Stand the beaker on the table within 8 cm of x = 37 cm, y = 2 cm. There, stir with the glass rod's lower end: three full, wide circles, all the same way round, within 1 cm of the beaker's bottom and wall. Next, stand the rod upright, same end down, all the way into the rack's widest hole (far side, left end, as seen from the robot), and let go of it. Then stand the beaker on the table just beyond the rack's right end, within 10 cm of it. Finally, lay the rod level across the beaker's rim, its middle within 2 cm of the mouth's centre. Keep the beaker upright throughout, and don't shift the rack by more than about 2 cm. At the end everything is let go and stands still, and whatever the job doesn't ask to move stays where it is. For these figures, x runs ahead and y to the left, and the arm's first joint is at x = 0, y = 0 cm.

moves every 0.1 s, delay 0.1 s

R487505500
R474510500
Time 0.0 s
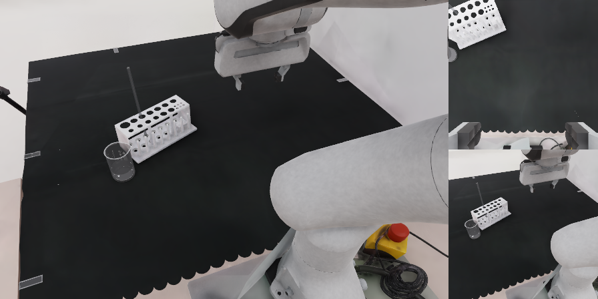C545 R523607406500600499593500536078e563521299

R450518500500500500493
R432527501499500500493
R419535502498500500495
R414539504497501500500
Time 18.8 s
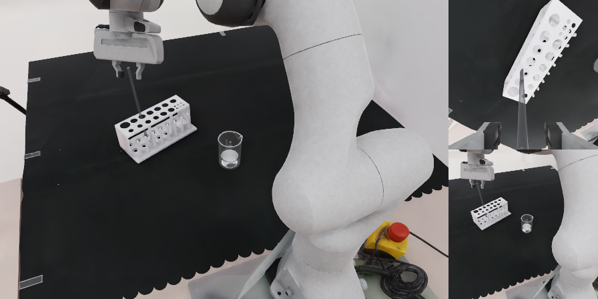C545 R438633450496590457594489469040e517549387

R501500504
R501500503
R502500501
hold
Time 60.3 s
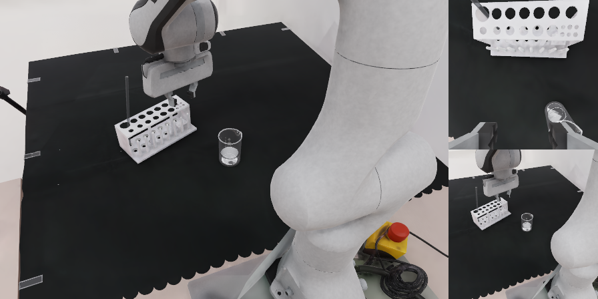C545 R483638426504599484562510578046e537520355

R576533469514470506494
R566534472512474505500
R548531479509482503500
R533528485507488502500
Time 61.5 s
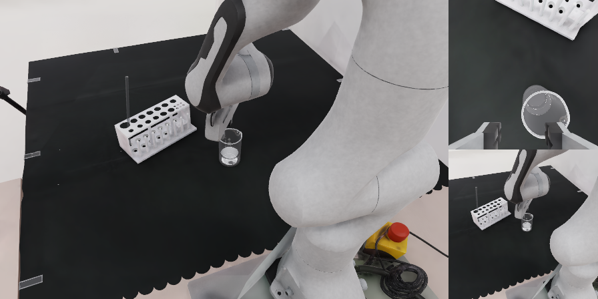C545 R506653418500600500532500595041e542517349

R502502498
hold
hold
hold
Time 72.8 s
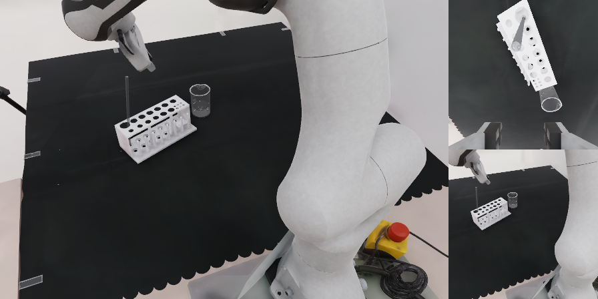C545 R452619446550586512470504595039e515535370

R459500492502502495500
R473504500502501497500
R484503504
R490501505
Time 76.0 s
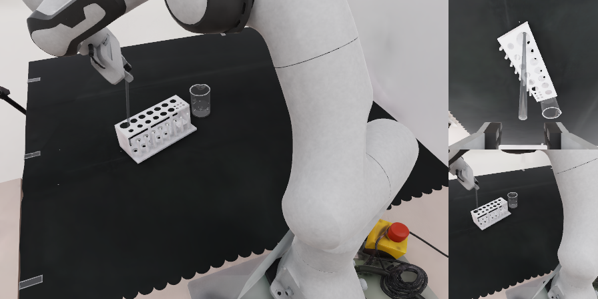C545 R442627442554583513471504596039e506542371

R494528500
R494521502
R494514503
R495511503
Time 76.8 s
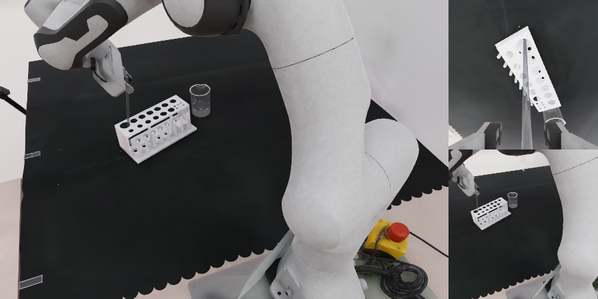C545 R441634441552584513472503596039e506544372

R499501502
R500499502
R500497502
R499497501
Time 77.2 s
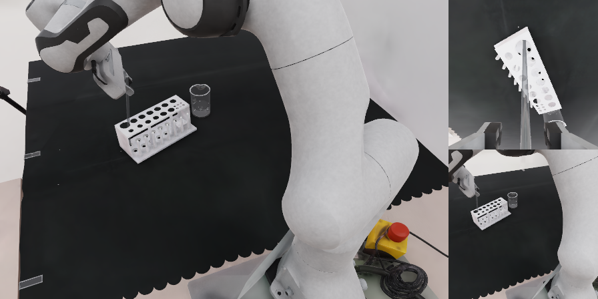C545 R441635442552584513472502596039e505544373

R499497501
R499498501
hold
hold
hold
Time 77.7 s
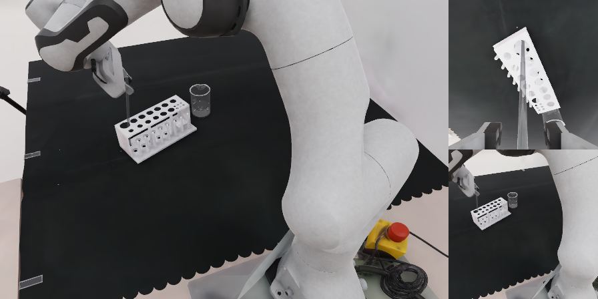C545 R441635442552584514472502596039e505544373

hold
R501500499500500499491
R501500499500500499491
R501500499500500499483
R501500499500500499484
R501500499500500499485
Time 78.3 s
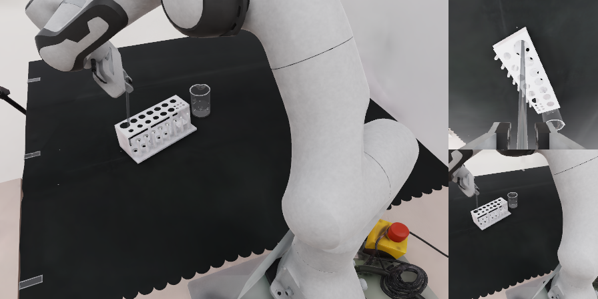C545 R441634442552584514472502596008e505544373

R500500499500500499493
R500500499500500499495
R500500499500500499495
R501491498
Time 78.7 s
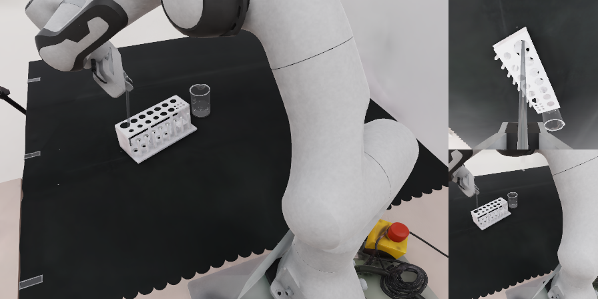C545 R441634442552584513472502596008e505544373

R501482497
R501468496
R501456494
R503443494
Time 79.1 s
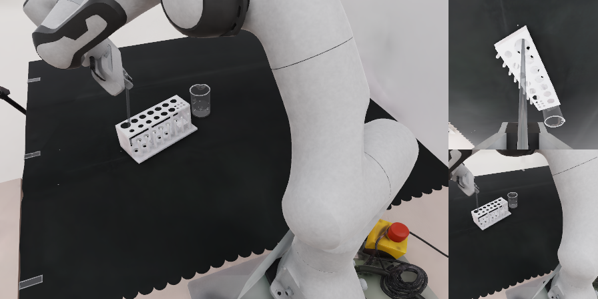C545 R441630442554583513473502596008e506543372

R505435494
R508429496499498502493
R511427497498498503493
R525437506496499509493
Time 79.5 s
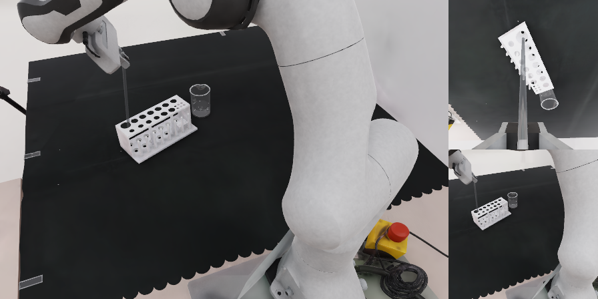C545 R442611442554583515472501596008e510538369

R538449514494499515493
R556473524491500523493
R569494530490500528493
R576514531490500532493
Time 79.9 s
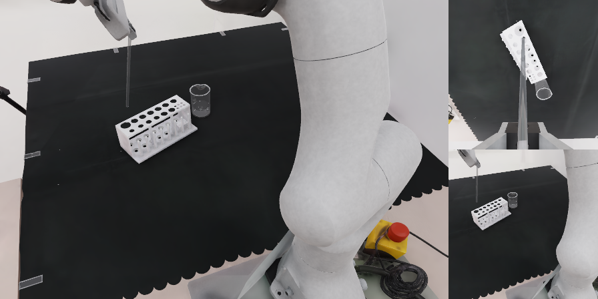C545 R452599451540591510471502596008e519531367

R578525528491501533493
R573532524491501533493
R569535522492501533493
R562538522493501534493
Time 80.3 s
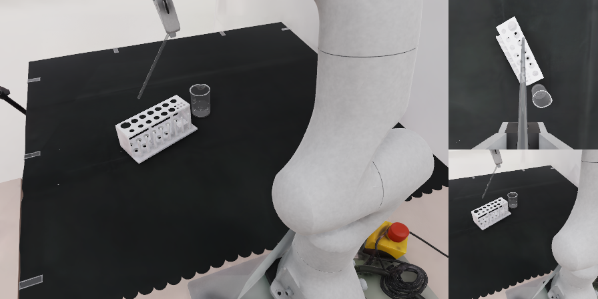C545 R475609464511599499471504596008e532526367

R558540524494502534493
R554543526494502535493
R550548530494502535493
R545555534494503535493
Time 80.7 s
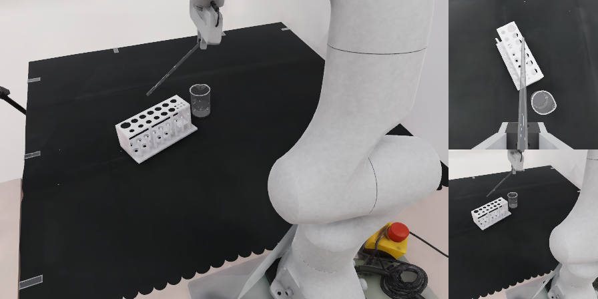C545 R492622471477597488469504595008e541528373

R540561538494503535493
R531562539494504534493
R523561540494503533493
R514555536494503529493
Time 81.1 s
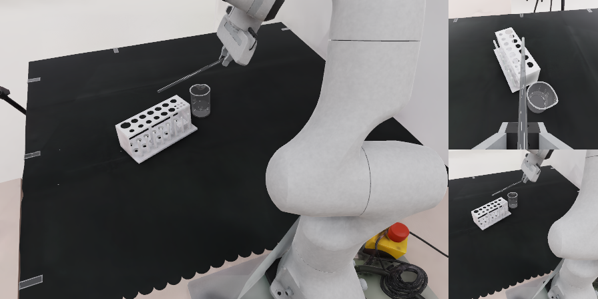C545 R505641479448584481470503595008e548538386

R509550533495503527493
R503539527497503521493
R500530522499503516493
R498514517501503511493
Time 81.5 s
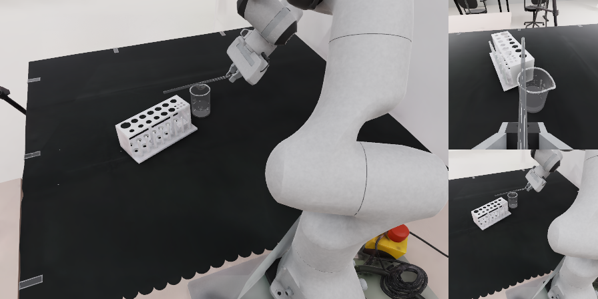C545 R509657484433571476469504595008e555551398

R497502513501503507493
R497493510502503505493
R498490508502503505493
R499491507502503504493
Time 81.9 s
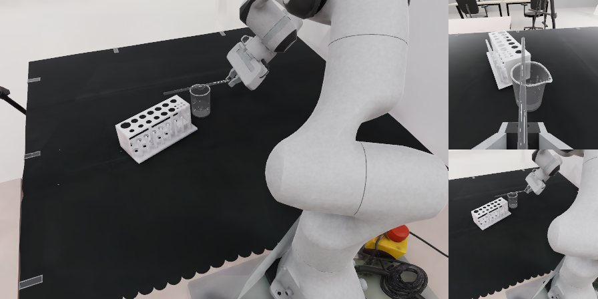C545 R508660486432569476469503595008e556556401

R500492505501503504493
R502494504501503504493
R502496502501502503493
R502497500
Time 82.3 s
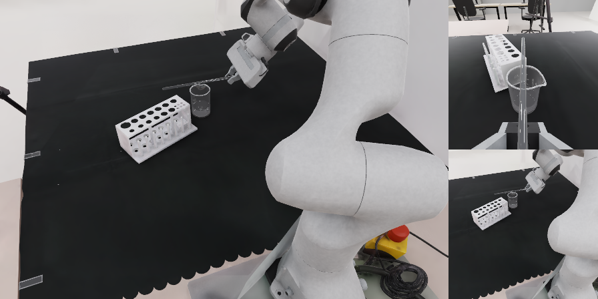C545 R508658488429567479472501596008e556556401

R501499499
R499500498
R499500497
R499500497
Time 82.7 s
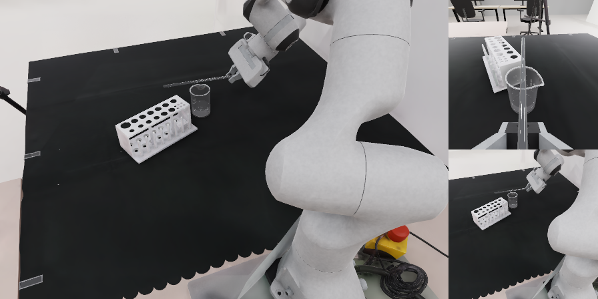C545 R508658488428566479472500596008e557556401

R500501498
R500501498
R500501498
hold
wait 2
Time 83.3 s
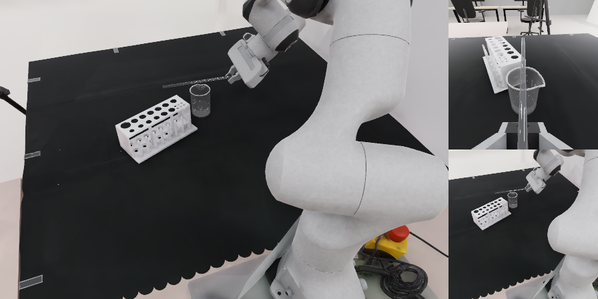C545 R508658488428566478472500596008e557556401

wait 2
R499506500500500498493
R497514500
R497518500
R497520501
R497518503
R498515505
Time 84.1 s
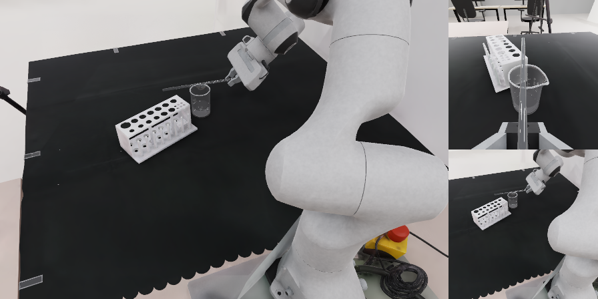C545 R507660486428566478472501596008e557556401

R498512506
R498510506
R498509506
R498509506
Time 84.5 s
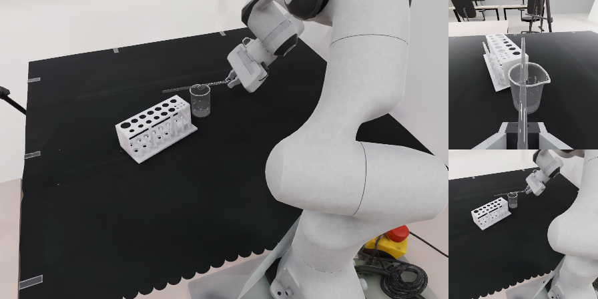C545 R507661486428566478472501596008e557557401

R498508506
R499507505
R500504505
R501502504
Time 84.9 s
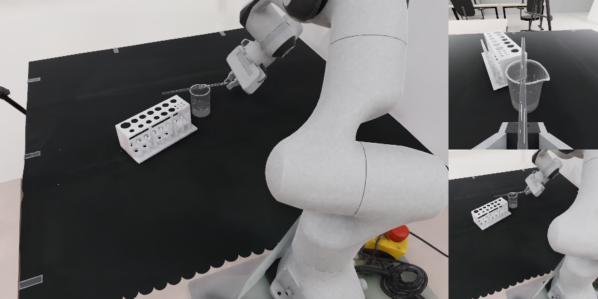C545 R506663487429567479472501596008e556558402

R502500503
R502499501
R501498499
R500499498
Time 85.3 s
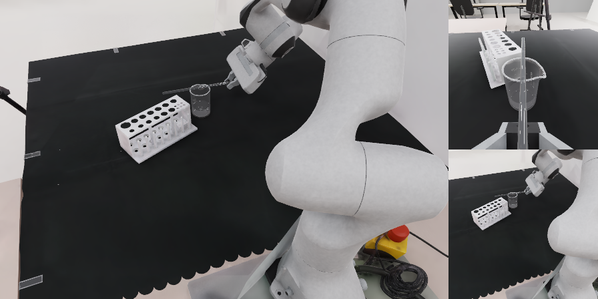C545 R507664488429567479473500596008e556559402

R500499497
R500499497
R501499497
R501499498
R501499498
R501499498
R501499498
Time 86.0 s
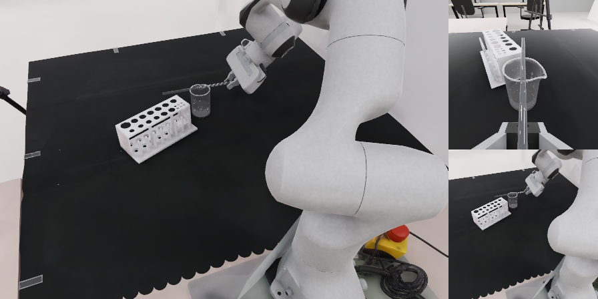C545 R507664488429567479472500596008e556559402

hold
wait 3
R500498499500500499533
R500498499500500499533
R500498500500500500528
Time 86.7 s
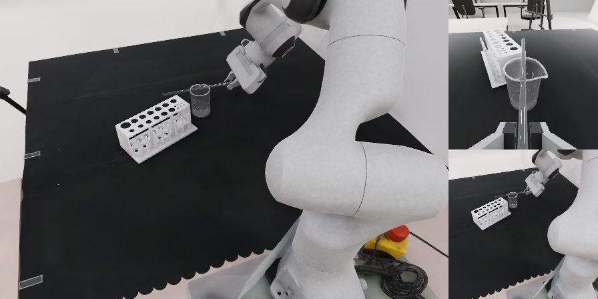C545 R507664488429567478471501596033e556559402

R500498500500501500507
hold
hold
hold
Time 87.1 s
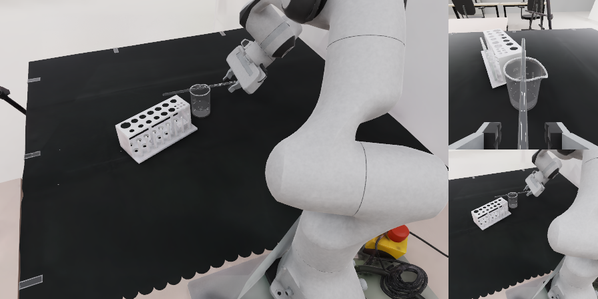C545 R507664488429567478472501596040e556559402

hold
hold
R505487501500500500513
R511475502500500500513
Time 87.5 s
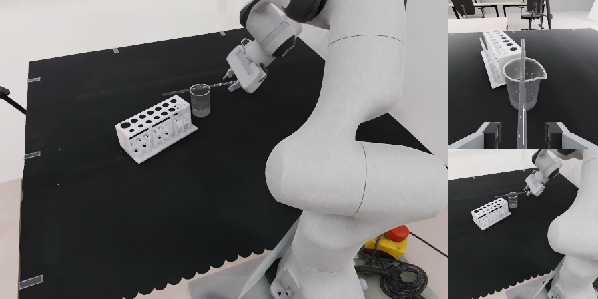C545 R507663488429567479472501596046e556558402

R518460503500500500524
R524449504500500500516
R523452503500500500517
R520460501500499499507
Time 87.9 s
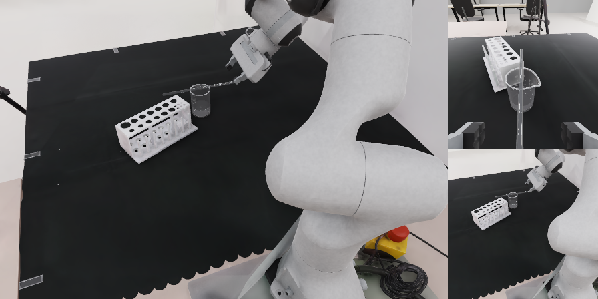C545 R512650490429567480473500596072e558553399

R512478499500499499506
R506493497
R501502496
R501506496
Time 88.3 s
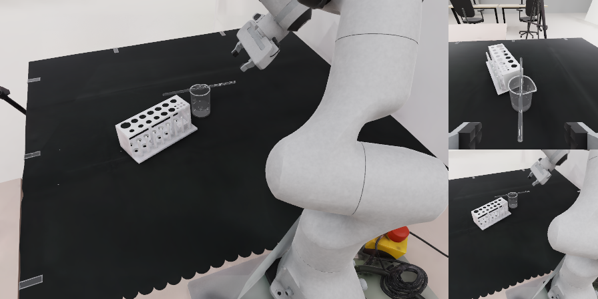C545 R515643491429568480473500596077e559549397

R501505496
R501504497
R501503498
R501502499
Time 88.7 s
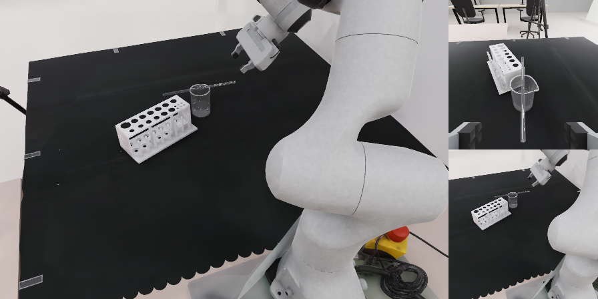C545 R515644490429568479472500596077e559549397

hold
hold
hold
hold
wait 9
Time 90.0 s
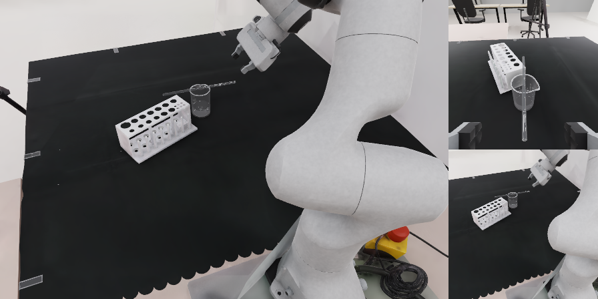C545 R515644490430568479472500596077e559549397

done
